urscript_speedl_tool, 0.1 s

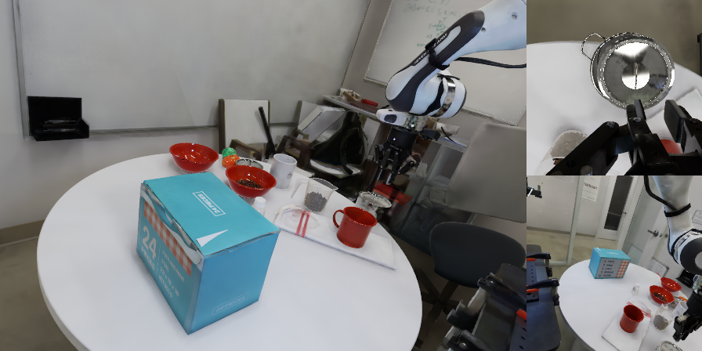R 453 312 859, 3 100 0, 59 -2 -81, 25. Camera 464, 10 41 91, 97 -23 0

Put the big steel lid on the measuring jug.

speedl(in_tool([0.020, 0.003, 0.007, 0.02, -0.01, -0.02]), a=5)
rq_move(180)
